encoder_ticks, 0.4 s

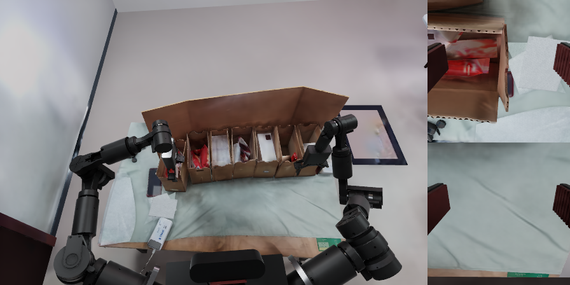R joints -71 60 126 -110 45 143 16, 434 -444 157, -3 -2 -100, -2 -100 2, 86. L joints 2 62 -32 -86 -88 104 14, 454 185 226, 1 0 -100, -100 7 -1, 86. Camera -102 14 1300, 55 -1 -84, -6 -100 -3
1246,2731,3480,791,2554,3678,2231,86,2067,2749,1688,1075,1044,3228,2208,86

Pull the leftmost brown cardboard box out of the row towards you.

1246,2731,3480,791,2554,3678,2231,86,2194,2755,1745,1055,1131,3112,2218,86
